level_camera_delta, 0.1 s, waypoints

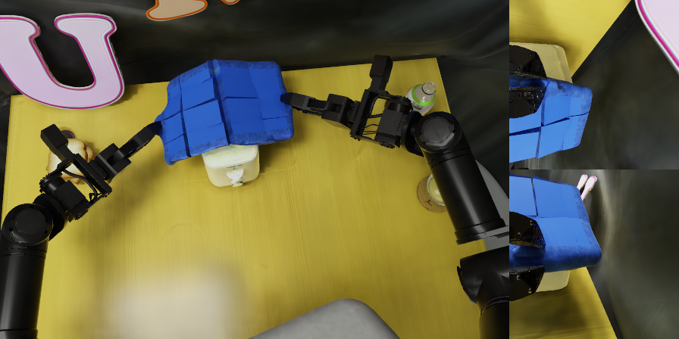R 72 857 430, -79 44 42, 53 84 12, 21. L -218 862 367, 58 32 75, 48 -87 0, 8. Camera 1018, 0 96 29, 100 0 0

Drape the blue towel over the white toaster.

R500504497499500498479 L501500500499500500492
